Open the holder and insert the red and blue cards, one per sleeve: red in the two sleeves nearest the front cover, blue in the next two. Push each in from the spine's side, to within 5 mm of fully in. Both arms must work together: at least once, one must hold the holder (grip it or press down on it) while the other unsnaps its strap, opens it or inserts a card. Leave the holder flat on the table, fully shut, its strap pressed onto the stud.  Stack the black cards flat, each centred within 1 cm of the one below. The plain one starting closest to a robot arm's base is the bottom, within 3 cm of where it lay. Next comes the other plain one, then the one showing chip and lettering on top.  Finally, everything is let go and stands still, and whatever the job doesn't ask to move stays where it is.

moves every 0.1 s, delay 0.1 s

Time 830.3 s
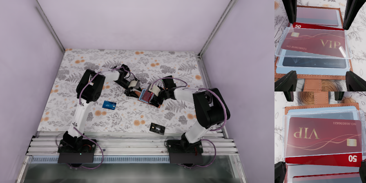C561 R532707353446581525542500591087 L510708356578551465463493407059

L503491508503500496500
L503495507503500496500
L503497505502500496500
L502499503501500497500
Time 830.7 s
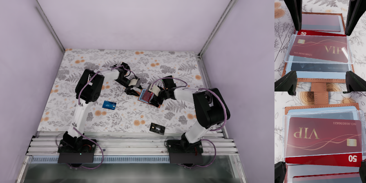C561 R532707353446581525542500591087 L511705358579551467464496407059

hold
hold
L499502499
L499502499
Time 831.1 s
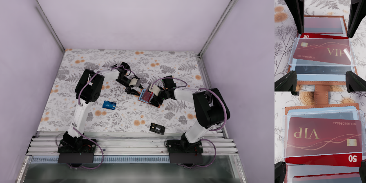C561 R532707353446580525542500591087 L512705358581550468463499407059

L498503499
L498503499
L498503499
L498503499
L498503499
R499499500499500499500 L503502497
R499500499499500497500 L508502495
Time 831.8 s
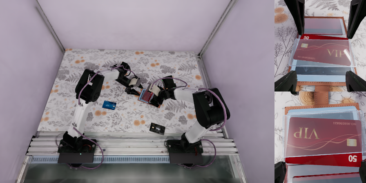C561 R532707353446580525542500591087 L512704358581549467463499407059

R499500500498500496500 L511501494
R500499500499500496500 L510501494
R500499500498500494500 L511503493
R500499500498500493500 L512504492
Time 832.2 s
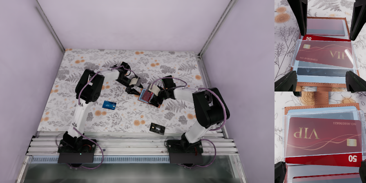C561 R531707353447581525542500591087 L513704359581549468465498406059

R500499500498500493500 L510504492
R500499500498500492500 L510506492
R501499500497500491500 L510507492
R501499500497500492500 L509507493
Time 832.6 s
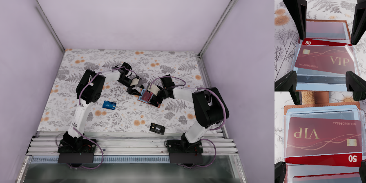C561 R531707353450583523542500591087 L515704358582548468465498406059

R502499500497501492500 L508506493
R503500499497501491500 L506506494
R502500499498501492500 L505506495
R502500499498500493500 L504507494
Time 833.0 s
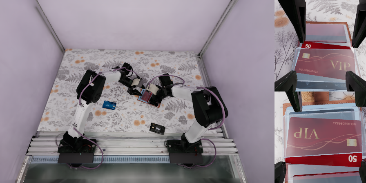C561 R531707353454586521542500591087 L516705358582548468465498406059

R503500499499500495500 L504507494
R503499499499500495500 L503507495
R503500499499500496500 L502505497
R503500499499500496500 L500505500
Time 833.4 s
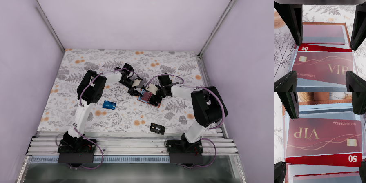C561 R530707353455587521542500591087 L517705356581548467464498407059

R502500499499500496500 L499505501
L498504502
L499504501
L499503501
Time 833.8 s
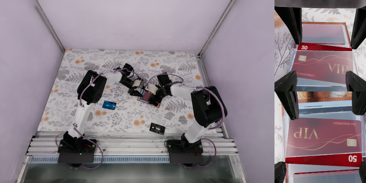C561 R531707353458588520542499591087 L517705356581549468464498407059

L499502500
L499502500
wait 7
L500504499
L500506499
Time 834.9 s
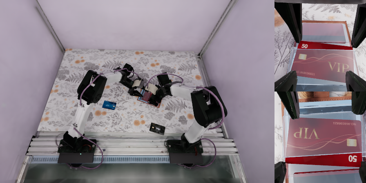C561 R531707353458589520542499591087 L517706356581549468464498407059

L501507499
L501508500
L501508501
L501508501
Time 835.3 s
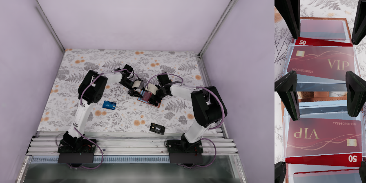C561 R531707353458589520542499591087 L517708356581549467464497407059

L501509501
L501510500
L500510499
L500510498
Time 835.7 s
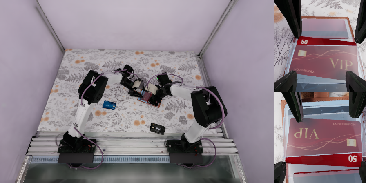C561 R531707353458589520542499591087 L517709357581549468464499407059

L499510498
L499510498
L499510498
L499510498
L499509498
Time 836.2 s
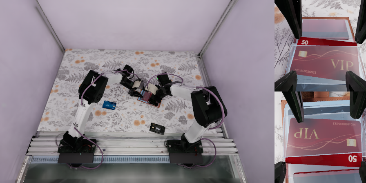C561 R531707353458589520542499591087 L518709357582548468464500407059

L498509498
L498509498
L498509498499500503500
L498509498499500503500
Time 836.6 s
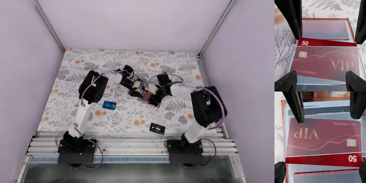C561 R531707353458589520542499591087 L518709357582547468464500407059

L498509498499500503500
L498509498500500504500
L498509498500500504500
L498509498500500504500
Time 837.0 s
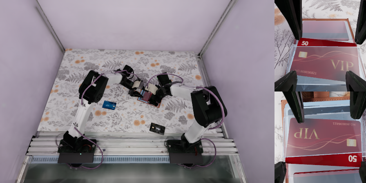C561 R531707353458589520542499591087 L518709357583546467463500407059

R500500500500500500514 L498509498499500504500
R500500500500500500507 L498509498500500504500
R500500500500500500505 L498509498500500504500
R500498501 L498509498500499504500
R499497501 L498509498500499504500
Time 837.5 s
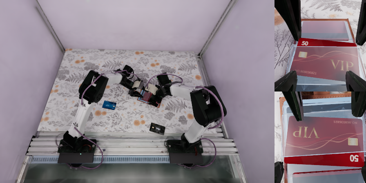C561 R531708353459589520542499591092 L518709357583546467463500407059

R499497501 L498509498500500504500
R499497501 L498508498500500505500
R499497501 L498508498500500505500
R499497501 L498508498500500504500
R499497501 L498508498500500504500
R502494499 L498508499500500504500
R506492498 L498508498500500504500
R509490497 L498508498500500504500
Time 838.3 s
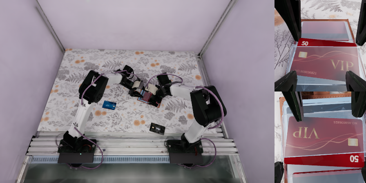C561 R531708353459589520542499591092 L518709357583545467463500407059

R511488496 L498508499500500504500
R510491496 L498508499500500504500
R507496495 L498508498500500504500
R504499494 L498508499500500504500
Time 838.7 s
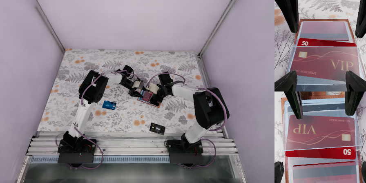C561 R533705353459589521542498591092 L518709357583545467463500407059

R503500494 L498508499500500504500
R503500495 L498508498500500504500
R503500495 L498508498500500504500
R502500496 L498508499500500504500
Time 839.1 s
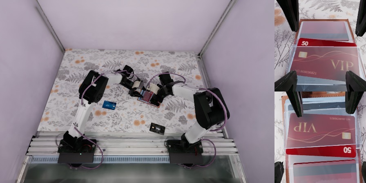C561 R533705353459589521542498591092 L518709357583545467463500407059

R501499496 L498508499500500504500
R500499498 L498508499500500504500
L498508499500500504500
L498508498500500504500
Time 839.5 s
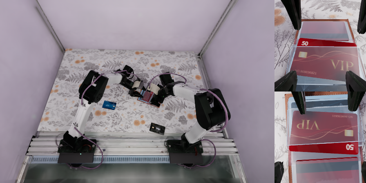C561 R534704352459589520541499591092 L518709357583545467463500407059

L498507498500500504500
L498508499500500504500
R501499500497506504495 L498508498500500504500
R501498500493512508495 L498508499500500504500
R502497501489518511495 L498508499500500504500
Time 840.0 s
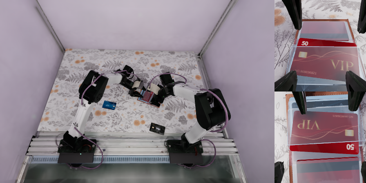C561 R534704352458589519542500591090 L518709357583545467463500407059

R500495502488521514495 L498508499500500504500
R499494501486522515495 L498508498500500504500
R498495500486522515495 L498508498500500504500
R497495501486522515495 L498508499500500504500
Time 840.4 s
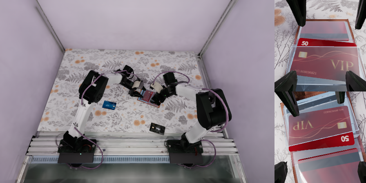C561 R536704352452585519557515581083 L518709357583545467463500407059

R497495501486523515495 L498508498500500504500
R497495503486523516495 L498508499500500504500
R497494505487523516495 L498508499500500504500
R497493506488523516495 L498508499500500504500
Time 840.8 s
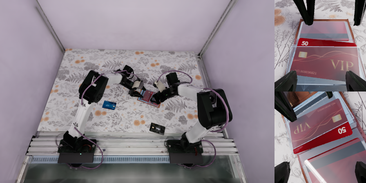C561 R537704351445582517570533563077 L518709357583545467463500407059

R496493507488523516495 L498508499500500504500
R496494507488523516495 L498508499500500504500
R497493508489523516495 L498508498500500504500
R497493509489523516495 L498508499500500504500
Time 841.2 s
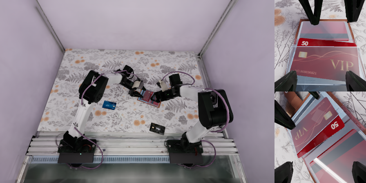C561 R538704351439577519576550542070 L518709357583545467463500407059

R497493509489523516495 L498508499500500504500
R497493510489522516495 L498508499500500504500
R497493510489522516495 L498508498500500504500
R498494510489523516495 L498508499500500504500
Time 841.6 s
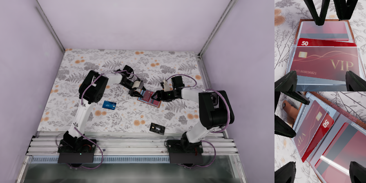C561 R539704351434571524575563518063 L518709357583545467463500407059

R498495509489523516495 L498508499500500504500
R498496509489523516495 L498508499500500504500
R499496510489523516495 L498508499500500504500
R499497510488523516495 L498508499500500504500
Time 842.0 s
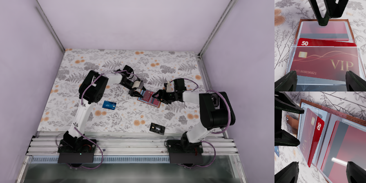C561 R540704351431566530567574495057 L518709357583545467463500407059

R500498509488523516495 L498508499500500504500
R499498508491517512495 L498507499500500504500
R499497508495511508495 L498508499500500504500
R496499509498506505495 L498508499500500504500
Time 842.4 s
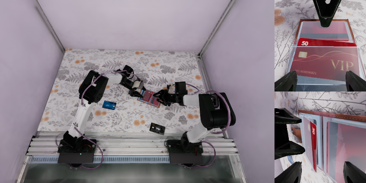C561 R541705352429561536555579474050 L518709357583545467463500407059

R494501510501503504495 L498508499500500504500
R493504510502502503495 L498508499500500504500
R492508508502501503495 L498508498500500504500
R493507507501501503495 L498508499500500504500
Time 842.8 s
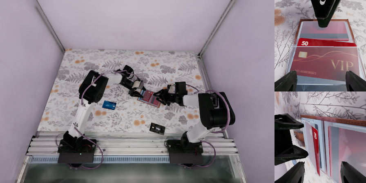C561 R540705353429559539551581471043 L518709357583545467463500407059

R492507507502500503495 L498508499500500504500
R491507506502500502495 L498508499500500504500
R491507505502500502495 L498508499500500504500
R492506503501500501495 L498508499500500504500
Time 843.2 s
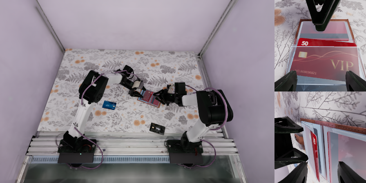C561 R540707355428557540549582472036 L518709357583545467463500407059

R494506502500500501495 L498508499500500504500
R495505502500500500495 L498508499500500504500
R495505502500500500495 L498508499500500504500
R495504502501499500495 L498508499500500504500
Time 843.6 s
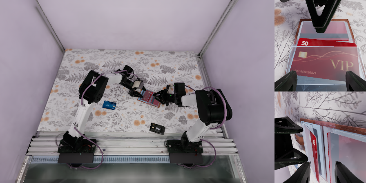C561 R539707355428556541549583472030 L518709357583545467463500407059

R496504502500500500495 L498507499500500504500
R498502502500500500495 L498508499500500504500
R499502501500500499495 L498508498500500504500
R500501501500500499495 L498508499500500504500
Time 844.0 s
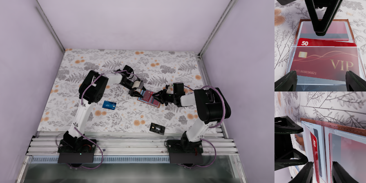C561 R538708355427555540548583473023 L518709357583545467463500407059

R500501501500500499495 L498508499500500504500
R501500502500501499495 L498508498500500504500
R501500502500501499495 L498508499500500504500
R501499502 L498508499500500504500
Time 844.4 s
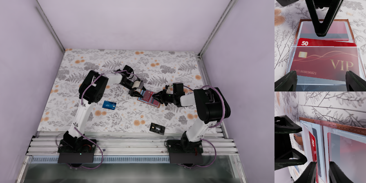C561 R538708355427556540549583472016 L518709357583545467463500407059

L498508498500500504500
L498508499500500504500
L498508499500500504500
L498508499500500504500
R498498502 L498508498500500504500
R497498503 L498508499500500504500
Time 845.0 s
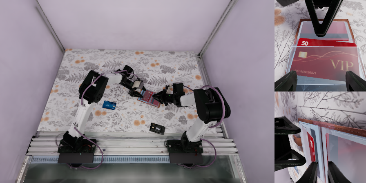C561 R538709355428557540549582472014 L518709357583545467463500407059

R495498504 L498508499500500504500
R495498505 L498508499500500504500
R494499506 L498508499500500504500
R494500507 L498508499500500504500
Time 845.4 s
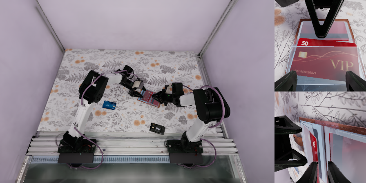C561 R537708355428557540549582472014 L518709357583545467463500407059

R494501507 L498508499500500504500
R494501507 L498508499500500504500
R495500507 L498507499500500504500
R497499506 L498508499500500504500
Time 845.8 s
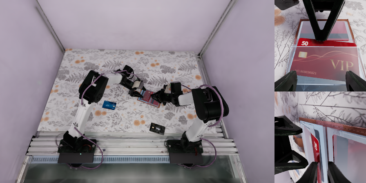C561 R535709356428557539549582471014 L518709357583545467463500407059

R499498506 L498508498500500504500
R500498506 L498508499500500504500
R500498506 L498508499500500504500
R500498506 L498508498500500504500
R500498505 L498508499500500504500
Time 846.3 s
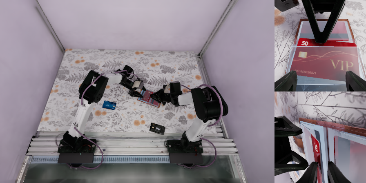C561 R534709356428557539549582471014 L518709357583545467463500407059

R500498504 L498508499500500504500
R500499503 L498508499500500504500
L498508499500500504500
L498508499500500504500
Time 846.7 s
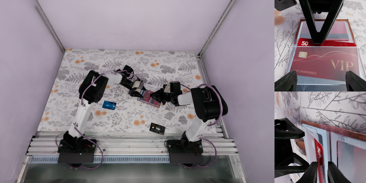C561 R534709357428556540549583472014 L518709357583545467463500407059

L498508499500500504500
L498508499500500504500
R500500499500500500495 L498508499500500504500
R500500499500500500495 L498508499500500504500
R500500499500500500495 L498508499500500504500
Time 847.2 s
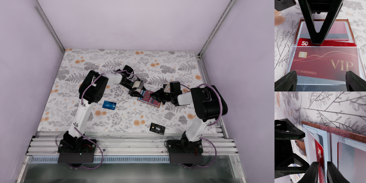C561 R534709357428556540549583472011 L518709357583545467463500407059

L498508499500500504500
L498508499500500504500
L498508499500500504500
L498508499500500504500
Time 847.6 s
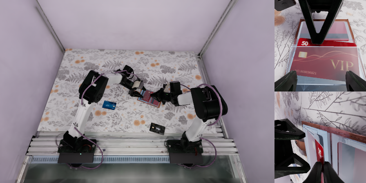C561 R534709357428556540549583472006 L518709357583545467463500407059

L498508499500500504500
L498508499500500504500
L498507499500500504500
L498508499500500504500
L498508499500500504500
L498508499500500504500
L498508499500500504500
L498508499500500504500
L498508499500500504500
L498508499500500504500
L498508499500500504500
L498508499500500504500
L498508499500500504500
L498508499500500504500
L498508499500500504500
L498508499500500504500
L498508499500500504500
L498508499500500504500
R500500500500500500495 L498508499500500504500
R500499500500500500495 L498508499500500504500
L498508499500500504500
L498508499500500504500
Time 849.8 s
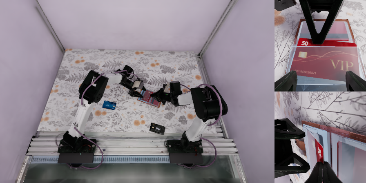C561 R534709357428556541549583473003 L518709357583545467463500407059

L498508499500500504500
R501500500499500500508 L498507499500500504500
L498507499500500504500
L498507499500500504500
L498508499500500504500
L498508499500500504500
L498507499500500504500
L498507499500500504500
L498508499500500504500
L498508499500500504500
L498508499500500504500
L498508499500500504500
L498508499500500504500
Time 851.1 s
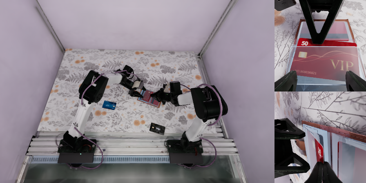C561 R534709357428556540549583473003 L518709357583545467463500407059

L498508499500500504500
L498508499500500504500
L498508499500500504500
R500500499 L498508499500500504500
R501500499500498501500 L498508499500500504500
R502500499 L498508499500500504500
R502500498500497501500 L498508499500500504500
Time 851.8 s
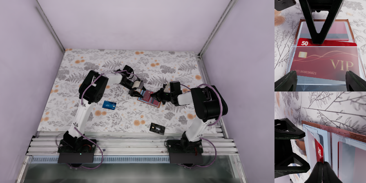C561 R534709357428557540550582473003 L518709357583545467463500407059

R503500498500497501500 L498508499500500504500
R503499498500496501500 L498508499500500504500
R503500498500496501500 L498508499500500504500
R503500498500496501500 L498508499500500504500
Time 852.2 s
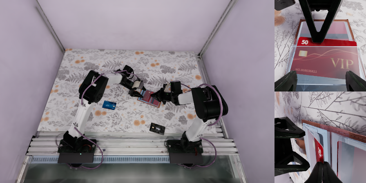C561 R535708357427557538550582474003 L518709357583545467463500407059

R503500498500497501500 L498508499500500504500
R503500498500497500500 L498508499500500504500
R502500499 L498508499500500504500
R502500499 L498508499500500504500
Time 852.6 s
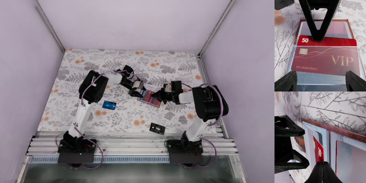C561 R535708357426557536550582474003 L518709357583545467463500407059

R502501499 L498508499500500504500
R502501499 L498508499500500504500
L498508499500500504500
L498508499500500504500
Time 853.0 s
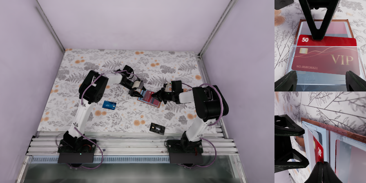C561 R536708357426557536551582475003 L518709357583545467463500407059

L498508499500500504500
L498508499500500504500
L498508499500500505500
L498508499500500504500
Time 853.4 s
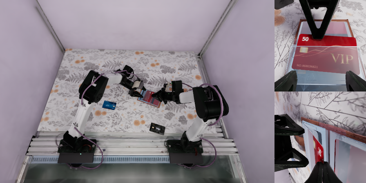C561 R536708357425556535551583475003 L518709357583545467463500407059

L498508499500500504500
L498508499500500504500
L498508499500500504500
R501500500501499501500 L498508499500500504500
R501500500500498501500 L498508499500500504500
R502500500500496500500 L498508499500500504500
R502500500500496500500 L498508499500500504500
R502500500500495500500 L498508499500500504500
R502500500500495500500 L498508499500500504500
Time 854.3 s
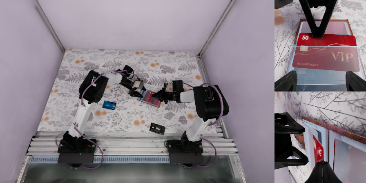C561 R537708357424556533551583477003 L518709357583545467463500407059

R502501501500496500500 L498508499500500504500
R501501501 L498508499500500504500
L498508499500500504500
L498508499500499504500
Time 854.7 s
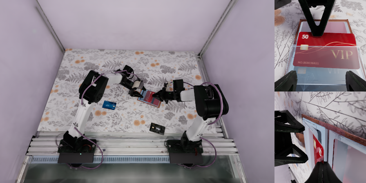C561 R537708356422555531551583478003 L518709357583545467463500407059

L498508499500500504500
L498508499500500504500
L498508498500500505500
L498508499500500504500
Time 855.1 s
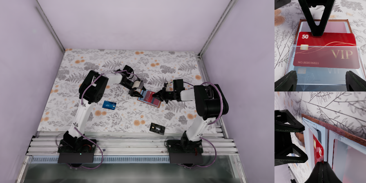C561 R537708357422555530551583479003 L518709357583545467463500407059

L498508499500500504500
L498508499500500504500
L498508499500500504500
L498508499500500504500
L498508499500500504500
R500500501500501499514 L498508499500500504500
R500500501500501499511 L498508499500500504500
